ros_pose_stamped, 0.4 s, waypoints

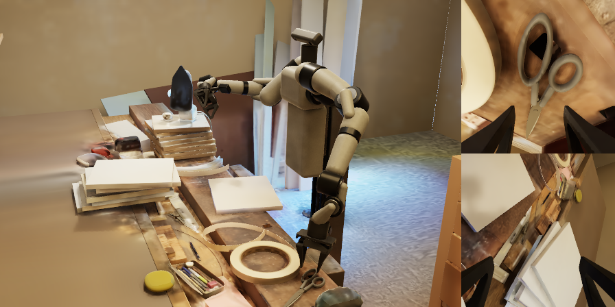R 304 -263 351, 17 80 -57, 50 42 75, 79. L 273 604 119, 22 11 -97, -71 70 -8, 44. Camera 905 1704 913, -32 -88 -34, -94 34 0
right_pose: {position: {x: 0.3039, y: -0.2632, z: 0.3513}, orientation: {x: -0.274, y: -0.842, z: -0.462, w: 0.047}}
right_gripper: {position: 0.0792}
left_pose: {position: {x: 0.2732, y: 0.6043, z: 0.1191}, orientation: {x: -0.384, y: 0.915, z: 0.009, w: 0.121}}
left_gripper: {position: 0.0445}

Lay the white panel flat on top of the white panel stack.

right_pose: {position: {x: 0.2957, y: -0.2501, z: 0.2979}, orientation: {x: -0.305, y: -0.751, z: -0.547, w: 0.209}}
right_gripper: {position: 0.0788}
left_pose: {position: {x: 0.2416, y: 0.5288, z: 0.1407}, orientation: {x: -0.533, y: 0.840, z: -0.095, w: 0.046}}
left_gripper: {position: 0.0449}
